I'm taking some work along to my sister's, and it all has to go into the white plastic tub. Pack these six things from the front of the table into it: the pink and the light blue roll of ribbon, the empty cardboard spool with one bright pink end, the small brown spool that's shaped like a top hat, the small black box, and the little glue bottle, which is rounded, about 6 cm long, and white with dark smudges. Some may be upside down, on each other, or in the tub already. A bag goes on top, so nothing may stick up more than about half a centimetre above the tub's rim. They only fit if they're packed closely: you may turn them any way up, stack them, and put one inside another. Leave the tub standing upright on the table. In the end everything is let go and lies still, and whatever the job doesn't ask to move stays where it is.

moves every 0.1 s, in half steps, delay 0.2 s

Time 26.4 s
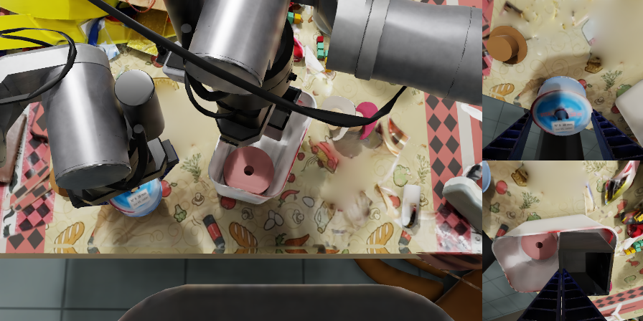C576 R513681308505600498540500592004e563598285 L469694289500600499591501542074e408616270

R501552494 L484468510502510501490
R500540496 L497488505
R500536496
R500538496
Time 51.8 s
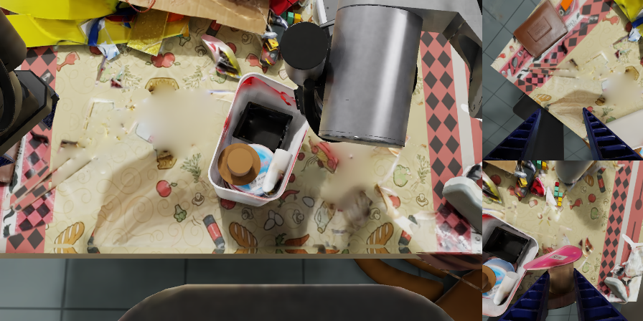C576 R540669312514595528596480519030e588588277 L441670298494600506570500572057e391590259

R474496503488470483490
R474498503489470486490
R472498502487468485490
R472498502487468485490
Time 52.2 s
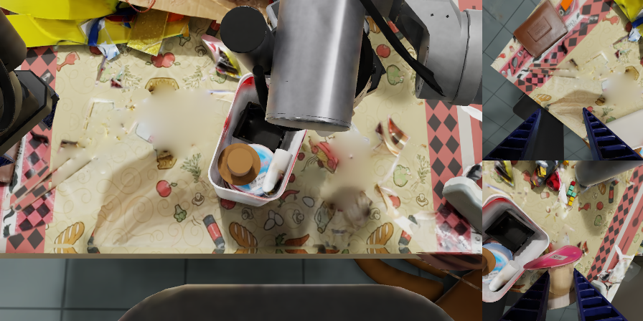C576 R534668312520595523586472543030e578588281 L441670298494600506570500572057e391590259

R472500502486470487490
R472502502486470487490e446486507
R471504504486470487490e444482507
R471502506488470488490
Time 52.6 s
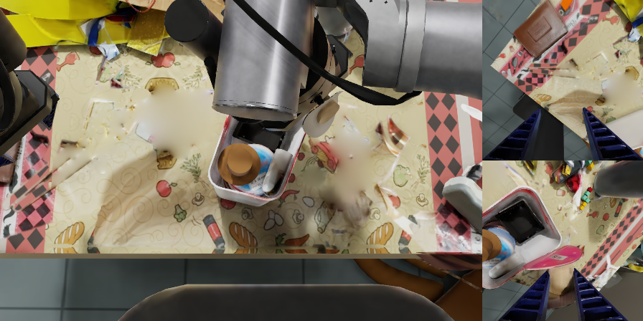C576 R529669312525595518569469565030e567588284 L441670298494600506570500572057e391590259

R471504504488472488490
R483502503493482492490
R486504502494486495490
R484504501490484493490e463486498
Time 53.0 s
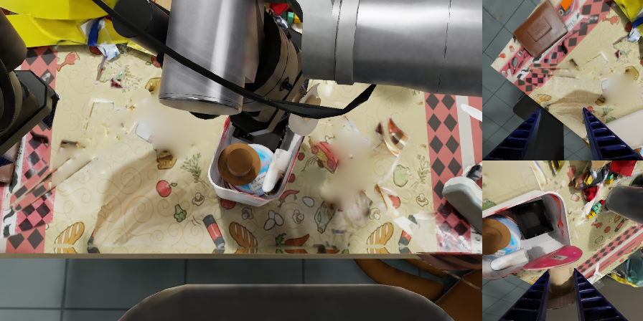C576 R523670313530594516551470581030e557586285 L441670298494600506570500572057e391590259

R482504500492484494490e462482495
R490500506496488494490
R495500502497494496490
R493500501497494496490
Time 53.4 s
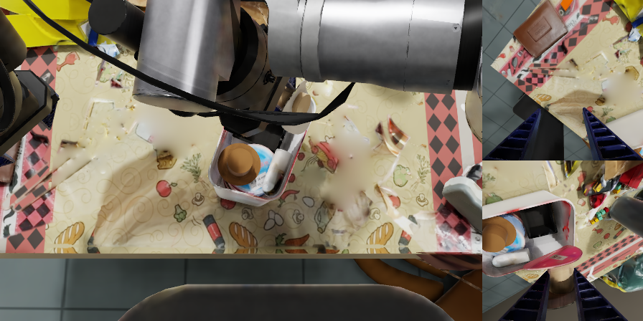C576 R520670313532594514540473587030e551585285 L441670298494600506570500572057e391590259

R491502500495490496490
R489502499495488496490e476490495
R488502501495490496490e476486495
R493500506498494499490
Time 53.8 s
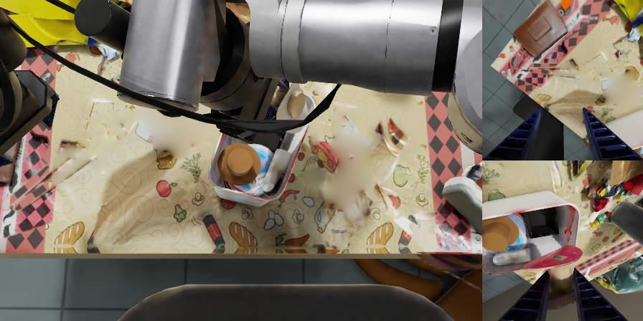C576 R519671313534593513534475591030e547585284 L441670298494600506570500572057e391590259

hold
hold
hold
hold
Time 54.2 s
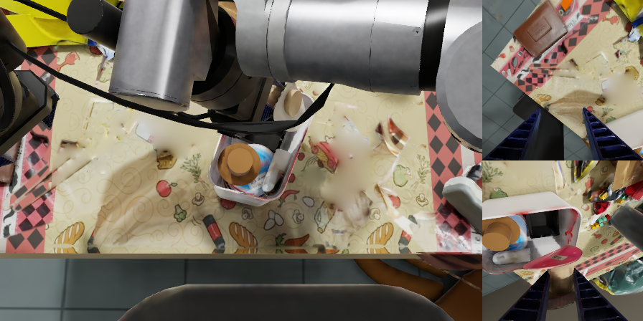C576 R518671313535593513531476592030e545584284 L441670298494600506570500572057e391590259

R498526499502498501490
R500554500505498503490
R504572497
R505574498
R505550498
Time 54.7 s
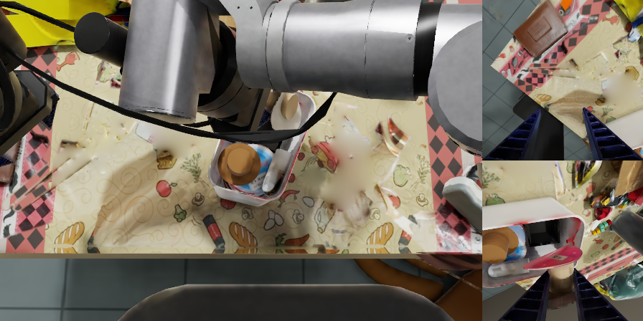C576 R517678314533593516530474592030e545587284 L441670298494600506570500572057e391590259

R505534498
R501534503
R502534501e502534501
R502526501e504532500
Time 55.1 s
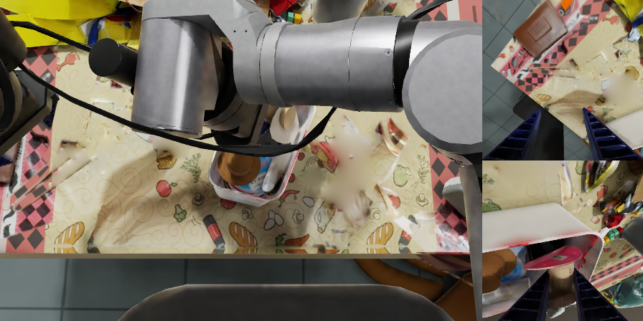C576 R518688313533593515530474592030e544593285 L441670298494600506570500572057e391590259

R500524496
R501524498
R500516500500502500514
R502506501500502500507
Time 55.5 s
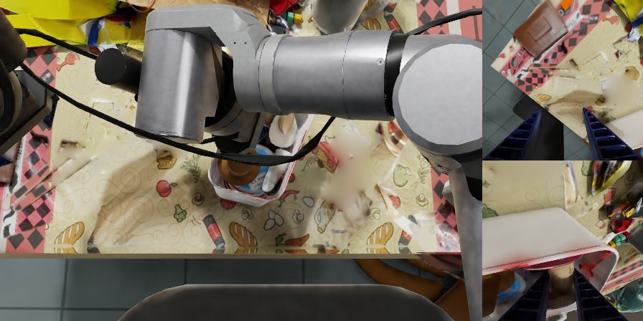C576 R518692313533593515530474592030e544598285 L441670298494600506570500572057e391590259

hold
hold
hold
hold
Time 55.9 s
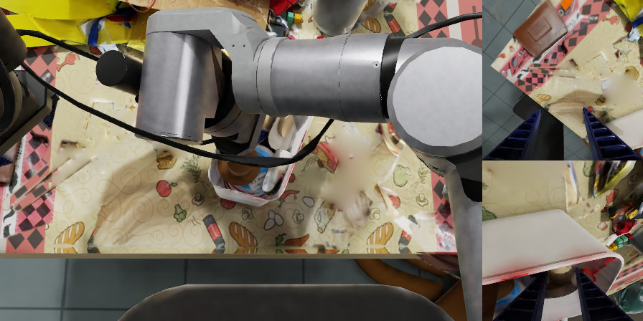C576 R518694314533593515530474592037e544599285 L441670298494600506570500572057e391590259

hold
R493482497
R486462493
R478436490498498504500
R477422489498498508500
R488430492494496522500
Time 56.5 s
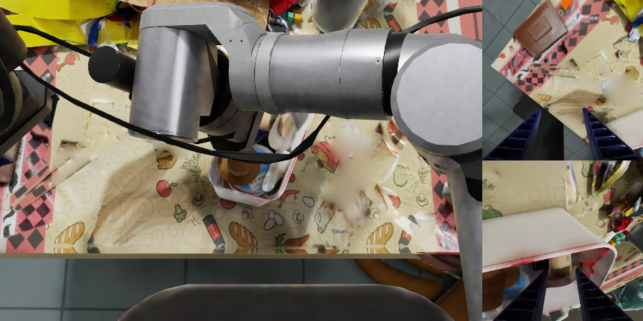C576 R516689312533593514531475592037e545596285 L441670298494600506570500572057e391590259

R501444489487494532500
R509452491486496533500
R506456487487496536500e600494490
R507464490489496532500e588502487
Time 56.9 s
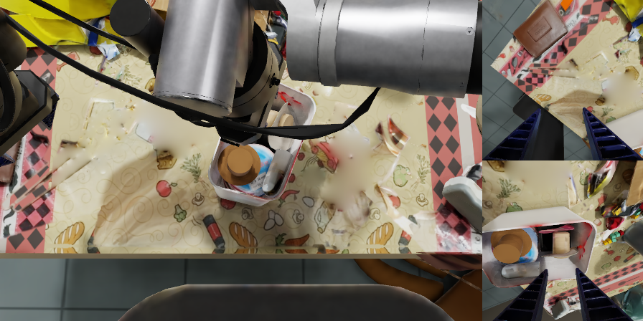C576 R515676311516598509532486594037e557588285 L441670298494600506570500572057e391590259

R505470489490496526500
R502484492494498513500
R499496497
R497500496
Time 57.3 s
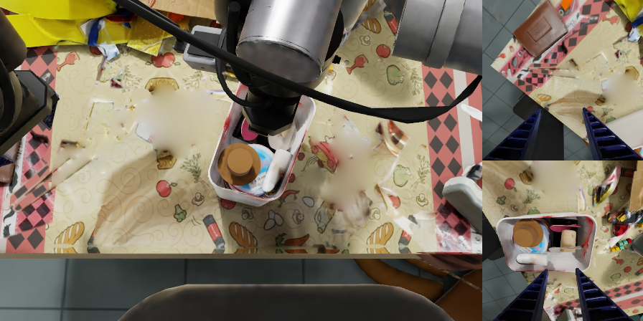C576 R517669310496600502532499595037e573586283 L441670298494600506570500572057e391590259

hold
hold
hold
hold
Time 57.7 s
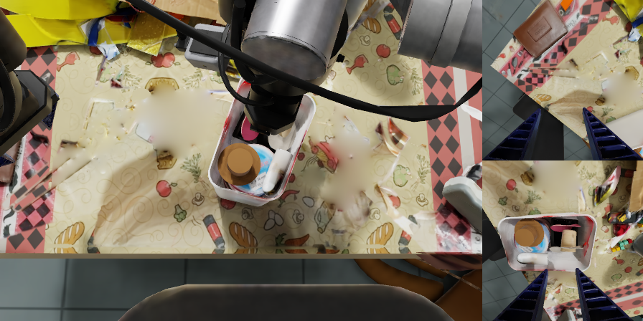C576 R517668309495600502532500595037e574586282 L441670298494600506570500572057e391590259

hold
hold
hold
hold
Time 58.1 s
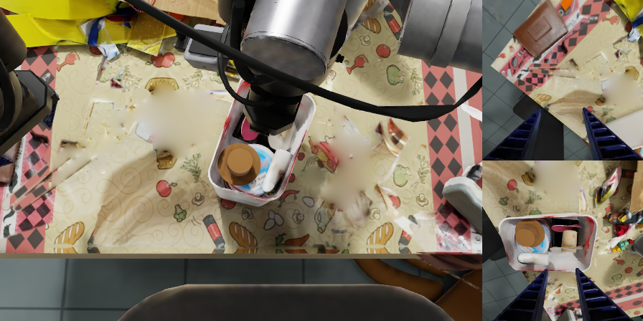C576 R517668309495600502532500595037e574586282 L441670298494600506570500572057e391590259

hold
hold
hold
hold
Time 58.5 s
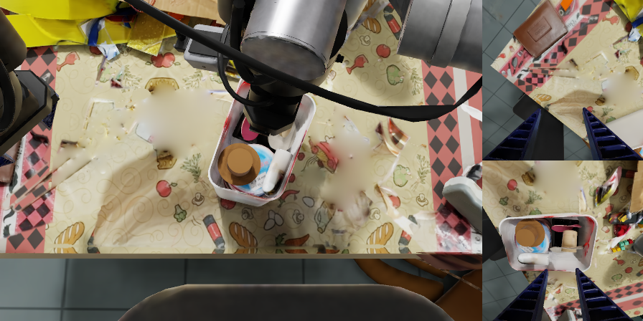C576 R517668309495600501532500595037e574586282 L441670298494600506570500572057e391590259

done
